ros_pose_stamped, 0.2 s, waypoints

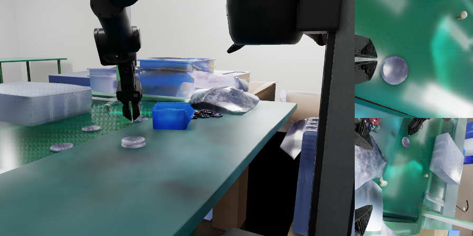R 268 -455 227, 76 29 -58, 36 -93 1, 92. L 498 -92 -5, 29 -50 -82, -86 -50 0, 3. Camera -196 867 257, 45 -86 -22, -88 -47 0
right_pose: {position: {x: 0.2675, y: -0.4547, z: 0.2265}, orientation: {x: -0.874, y: -0.165, z: -0.451, w: 0.079}}
right_gripper: {position: 0.0924}
left_pose: {position: {x: 0.4977, y: -0.0917, z: -0.0053}, orientation: {x: 0.826, y: -0.475, z: 0.261, w: 0.152}}
left_gripper: {position: 0.0027}

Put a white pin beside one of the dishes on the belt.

left_pose: {position: {x: 0.4978, y: -0.0918, z: -0.0078}, orientation: {x: 0.826, y: -0.475, z: 0.261, w: 0.152}}
left_gripper: {position: 0.0071}
